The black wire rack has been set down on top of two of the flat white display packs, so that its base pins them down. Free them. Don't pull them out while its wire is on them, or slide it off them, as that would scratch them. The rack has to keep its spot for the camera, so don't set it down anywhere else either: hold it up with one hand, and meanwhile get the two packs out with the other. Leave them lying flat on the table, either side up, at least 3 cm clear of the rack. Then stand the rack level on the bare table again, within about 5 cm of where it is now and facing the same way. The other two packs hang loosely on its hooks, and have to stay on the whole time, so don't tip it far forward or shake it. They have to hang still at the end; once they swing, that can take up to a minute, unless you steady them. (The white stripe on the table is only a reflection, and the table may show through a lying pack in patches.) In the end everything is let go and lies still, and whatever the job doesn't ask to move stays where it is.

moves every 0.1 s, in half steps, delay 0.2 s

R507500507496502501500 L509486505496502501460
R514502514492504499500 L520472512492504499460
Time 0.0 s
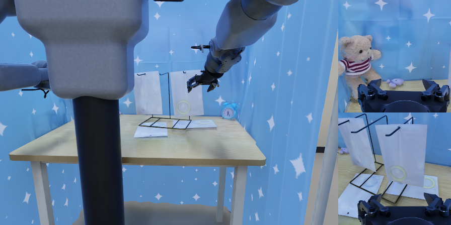C514 R528537476481557580597499523090e539472325 L396536511517525595598499482090e367517352

R524496527490506497500 L535438524490506499460
R527496535486506498500e571506551 L546422528486508500468e463542591
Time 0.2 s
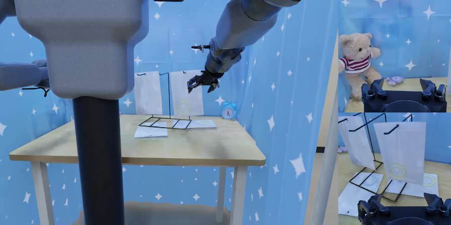C514 R530538476482559579598500522090e540473326 L397535511518528594598498482070e367518354

R534492548483508496500e594504575 L557400535486512498480e320494670
R541498551477508495500 L565398538484514498490
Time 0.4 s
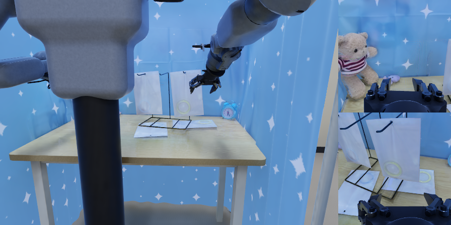C514 R532539478485563576598501519090e545474330 L400531513520534592598497480043e364521361

R546494559477508495500 L577410534476516503500e275396789
R549492564477510495500e635398642 L587414533471516506500e338378811
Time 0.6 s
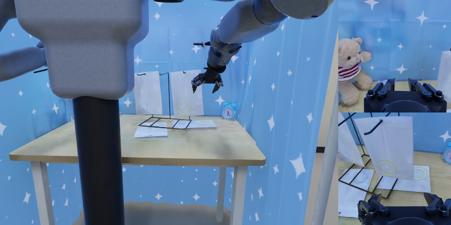C514 R536539482488570571599502514090e554474338 L405522516523537590597492478030e351522375

R544520559475510493500e612408647 L595422534469514508500e414386805
R540542557477508493500 L599426536469512508500e481402787
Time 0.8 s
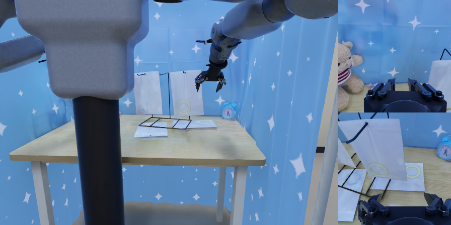C514 R542538487492575566600503508090e565470349 L413515520529541587596488474029e335516396

R526562547487508496500 L606438539471508508500e542430751
R515576538496508497500 L614444542476506505500e583452709
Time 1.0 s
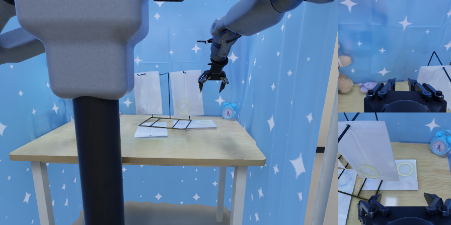C514 R546541493497581559600502504090e575462362 L422509522532548581595485471029e330509419

R500590518498506500500e527464581 L616458539486506498500
R500590512502506500500e523466582 L607480533485504496500
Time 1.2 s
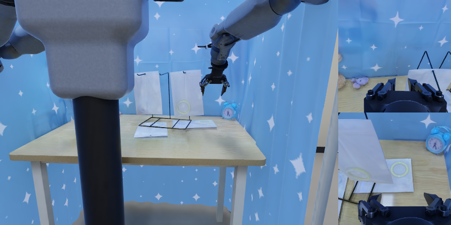C514 R549546498500582558600500500090e580459372 L432504525533558575594484471029e334504442

R498590502500504498500 L607490529483502496500e585464596
R498582500498504498500 L607490529485500496500e578450589
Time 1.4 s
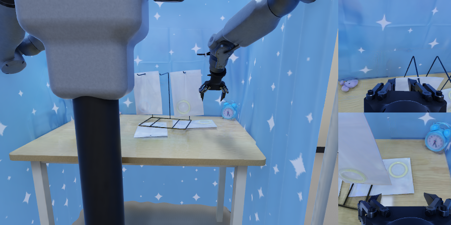C514 R549554501501580559600501497090e582456380 L444500528536561571593481470029e344502456

R498562502500504498500 L599500532486498498500
R498550500 L600510527486498498500
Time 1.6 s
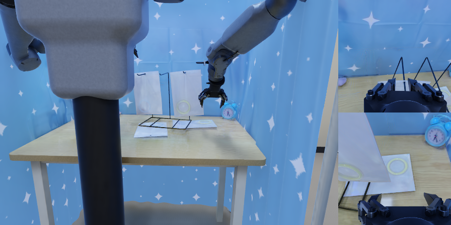C514 R549562502503580560600501494090e584454387 L456499530538564567593477470029e354499465

R498530498 L592520528486494500500e575460551
R500514498 L588528529488494500500e567452548
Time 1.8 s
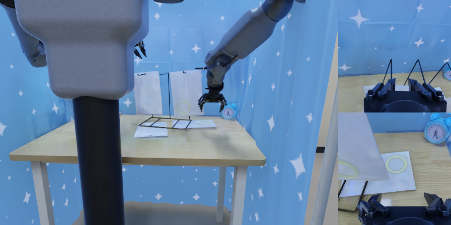C514 R549567503504579561600500493090e584453393 L466499533538567564592475471029e362495472

R500504498 L579534532490492501500
R502504498 L574542529490492503500
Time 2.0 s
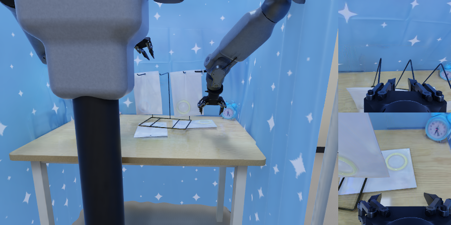C514 R549569503504580560600500493090e584453396 L476501535538570561593472474029e370492477

R502504498 L559538523490492503500e551466524
R502504498 L543532519492494503500e529456524
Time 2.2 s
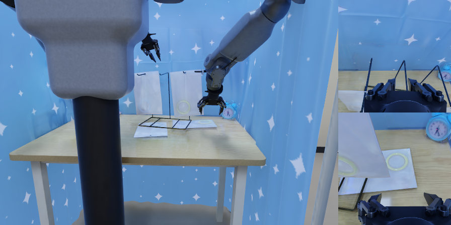C514 R549569503504580560600500493090e585453396 L484504538536572560593472478029e377489480

L518514516
L505506505
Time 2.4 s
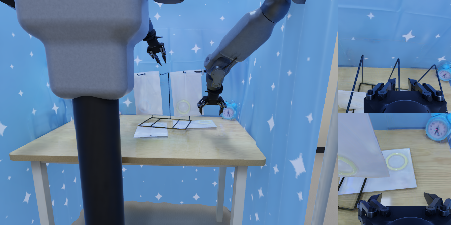C514 R549570503504580560600500493090e585453396 L490508540534574558594472481029e382487482

hold
hold
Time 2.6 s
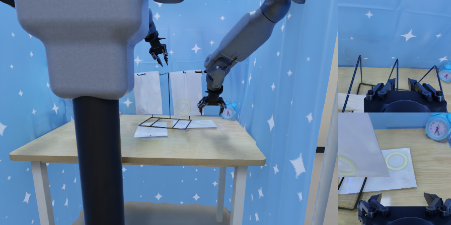C514 R549570503504580560600500493090e585453396 L492509541533575558594473481029e384484483

hold
L503516508500498500500
L504532516502496498500
L504542514e491484505
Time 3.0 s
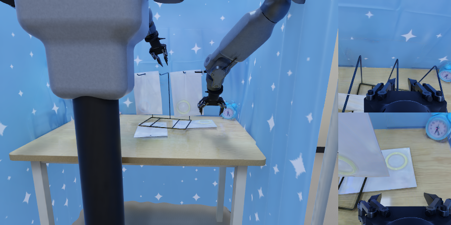C514 R549570503504580560600500493090e585453396 L492509541533575558594473482029e384484483

L503540510e487470512
L498526514
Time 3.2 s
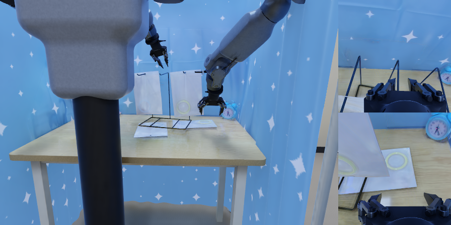C514 R549570503504580560600500493090e585453396 L493513542533574559594471483029e383484483

L499520510500498502500
L501516508e497476508
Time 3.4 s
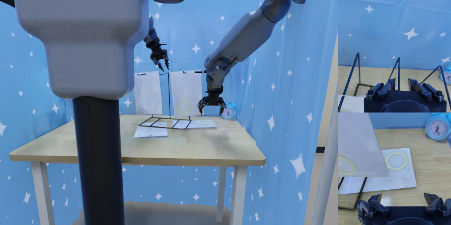C514 R549570503504580560600500493090e585453396 L493516543533574559594472483029e382482484

L504516503e495470511
L499512508
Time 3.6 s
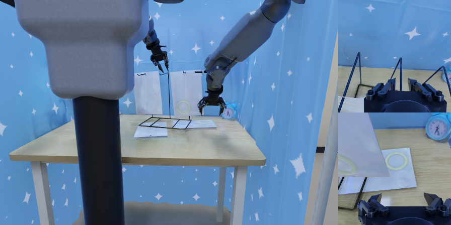C514 R549570503504580560600500493090e585453396 L493518544533574559594472483029e382481485

L499516506
L501516506
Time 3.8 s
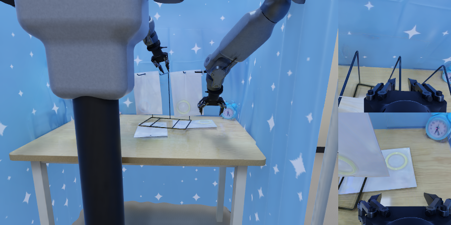C514 R549570503504580560600500493090e585453396 L493519545532574559594472483029e381478485

L501512504e499480506
L500506502e497478506
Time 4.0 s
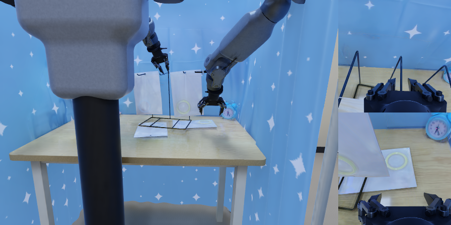C514 R549570503504580560600500493090e585453396 L493520545532574559595472483029e381478486

L499498504
hold
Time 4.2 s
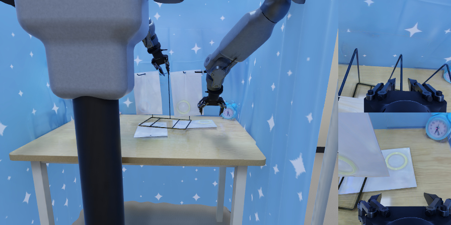C514 R549570503504580560600500493090e585453396 L494521545532574559595472483029e381477486

hold
hold
